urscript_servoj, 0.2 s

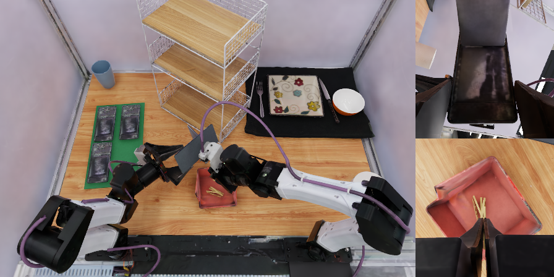R joints 58 79 47 -13 -1 -1, 192 -4 110, 37 60 -71, 85 -52 0, 2. L joints -21 70 4 66 28 -116, 237 100 185, 67 -75 -3, 35 28 89, 75. Camera -162 5 971, 51 2 -86, 1 -100 -2
servoj([1.0067, 1.3723, 0.8169, -0.2262, -0.0193, -0.0095]) # right
rq_move(250) # right
servoj([-0.3620, 1.2294, 0.0616, 1.1465, 0.4817, -2.0215]) # left
rq_move(36) # left

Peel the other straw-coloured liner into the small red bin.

servoj([1.0235, 1.3888, 0.7509, -0.0848, -0.0185, 0.0025]) # right
rq_move(255) # right
servoj([-0.3623, 1.2322, 0.0600, 1.2037, 0.4801, -1.9880]) # left
rq_move(154) # left
